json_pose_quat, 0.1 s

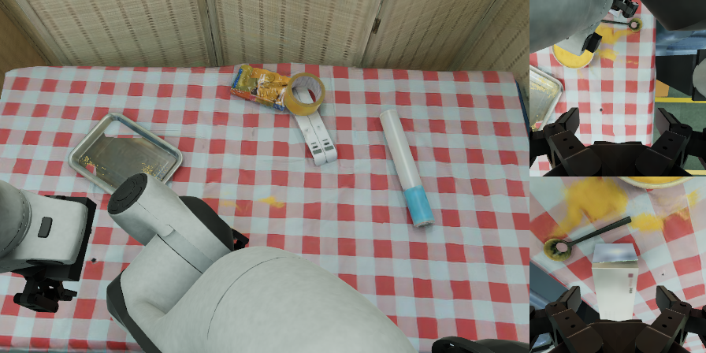R 335 40 85, -21 -37 -91, 86 -50 0, 85. L 326 251 299, -3 -1 -100, -100 2 3, 85. Camera 236 -36 864, 38 2 -93, 2 -100 -1
{"right": {"position": [0.335, 0.040, 0.085], "rotation": [0.108, 0.846, 0.487, -0.189], "gripper": 0.085}, "left": {"position": [0.326, 0.251, 0.299], "rotation": [0.014, 0.700, -0.714, -0.004], "gripper": 0.085}}

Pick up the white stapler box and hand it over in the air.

{"right": {"position": [0.331, 0.036, 0.059], "rotation": [0.109, 0.846, 0.487, -0.188]}}
